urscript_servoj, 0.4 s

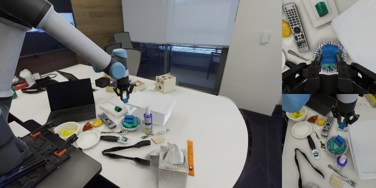R joints -204 -60 105 -137 -88 -79, 603 -110 197, 4 2 -100, 82 -57 2, 27. Camera -47 -660 653, 74 49 -46, 53 -85 -4
servoj([-3.5551, -1.0399, 1.8373, -2.3968, -1.5370, -1.3777])
rq_move(174)

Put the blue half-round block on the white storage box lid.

servoj([-3.4942, -0.8100, 1.4690, -2.2307, -1.5732, -1.4211])
rq_move(255)
